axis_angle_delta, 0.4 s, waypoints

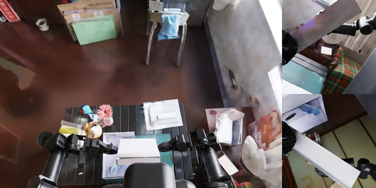R 278 -93 296, -12 96 -27, 44 29 85, 0. L 280 145 300, -15 -94 -30, -42 33 -84, 0. Camera 52 18 1485, 43 -2 -90, -6 -100 0

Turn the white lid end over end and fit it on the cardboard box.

right position: 0.1 2.6 0.1; rotation: -0.36 -0.92 0.15 17.4
left position: 0.2 1.4 0.1; rotation: 0.32 -0.94 -0.12 16.9
